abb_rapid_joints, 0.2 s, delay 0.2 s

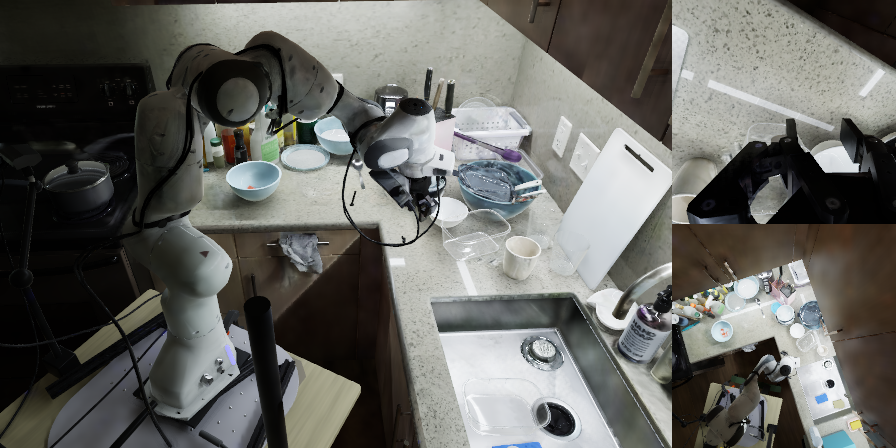R joints -12 11 -21 -123 18 145 -11, 530 -320 176, 25 -3 -97, 54 83 11, 44. Camera -475 -581 919, 71 35 -61, 45 -89 0
MoveAbsJ [-12.1,10.7,-20.7,-123.1,18.1,145.2,-11.1], vmax, fine, tool0;
g_MoveTo 44.0;

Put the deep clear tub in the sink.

MoveAbsJ [-22.3,34.7,-20.3,-92.0,26.2,134.9,-10.9], vmax, fine, tool0;
